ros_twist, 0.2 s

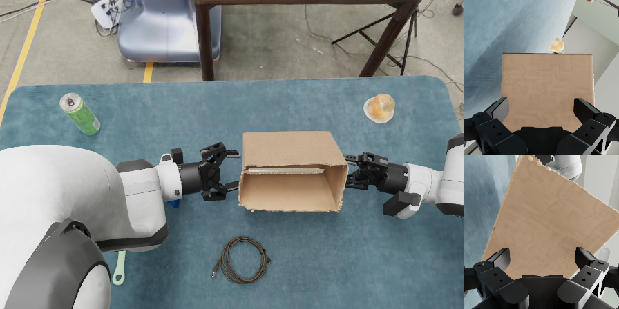R 523 -237 128, 24 97 -5, 9 3 100, 85. L 522 5 110, 27 -94 -21, 60 -1 80, 85. Camera 230 30 864, 40 -1 -91, 0 -100 1

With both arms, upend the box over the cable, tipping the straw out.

right_twist: {linear: {x: -0.073, y: -0.111, z: 0.007}, angular: {x: 0.00, y: -0.71, z: 0.20}}
right_gripper: {position: 0.085}
left_twist: {linear: {x: -0.081, y: -0.117, z: 0.006}, angular: {x: -0.07, y: -0.71, z: -0.13}}
left_gripper: {position: 0.085}
